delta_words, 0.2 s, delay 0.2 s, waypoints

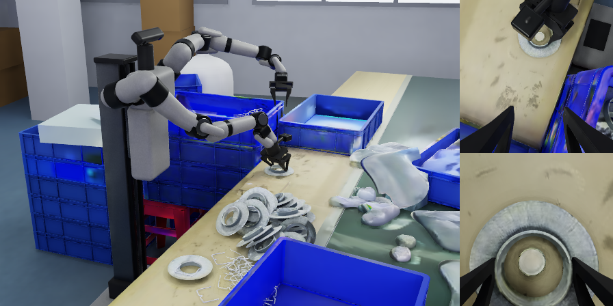R 206 793 2005, 30 89 33, 75 0 -67, 69. L 220 563 2165, -3 88 -47, -100 0 7, 44. Camera 801, 0 34 94, 100 0 0

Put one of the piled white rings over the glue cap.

R down 1 away 3 tipaway 0 close 12 L away 1 tipaway 0 open 1
